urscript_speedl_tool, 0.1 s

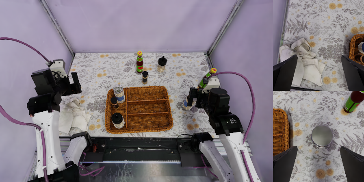R 311 650 338, 2 52 85, 100 -1 -2, 84. L -343 578 369, -10 58 81, 99 0 11, 85. Camera 855, -2 86 50, 100 2 0

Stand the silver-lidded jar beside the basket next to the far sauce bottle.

speedl(in_tool([-0.001, 0.024, 0.019, -0.02, 0.03, 0.01]), a=5) # right
rq_move(0) # right
speedl(in_tool([0.000, 0.000, 0.000, 0.00, 0.00, 0.00]), a=5) # left
rq_move(1) # left
